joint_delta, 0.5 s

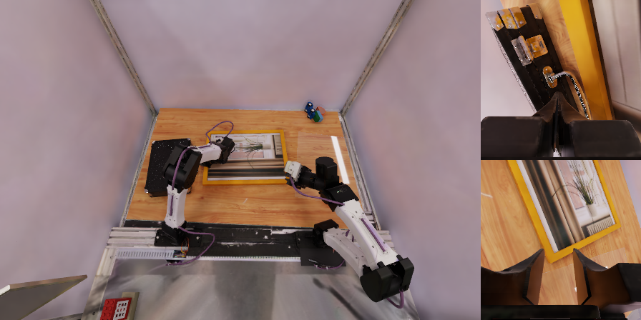R joints 18 44 36 -27 -30 -48, 231 -169 172, 53 69 -49, 84 -35 41, 42. L joints -27 121 75 -38 -55 9, 380 269 37, 43 70 -57, -33 -47 -82, 0. Camera -167 14 959, 51 2 -86, 1 -100 -2

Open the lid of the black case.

R500500500500500500501 L522487458549492515500
